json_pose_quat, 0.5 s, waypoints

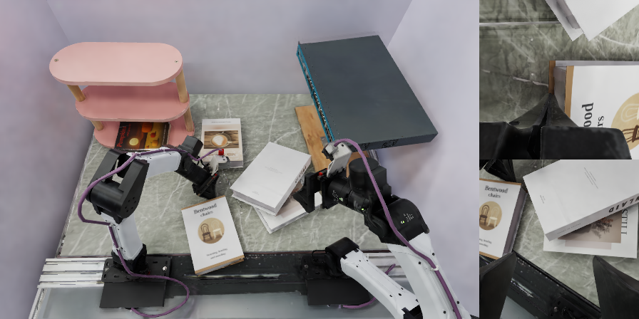R 151 -194 273, 65 51 -56, 48 -85 -22, 80. L 236 76 35, -17 -69 -71, -84 -28 47, 0. Camera -179 8 966, 52 -2 -85, -2 -100 2
{"right": {"position": [0.151, -0.194, 0.273], "rotation": [0.210, -0.866, -0.176, -0.418], "gripper": 0.080}, "left": {"position": [0.236, 0.076, 0.035], "rotation": [0.365, 0.792, -0.476, 0.114], "gripper": 0.000}}

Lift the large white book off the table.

{"right": {"rotation": [0.210, -0.866, -0.176, -0.417]}, "left": {"position": [0.256, 0.075, 0.087], "rotation": [0.375, 0.803, -0.442, 0.138], "gripper": 0.016}}
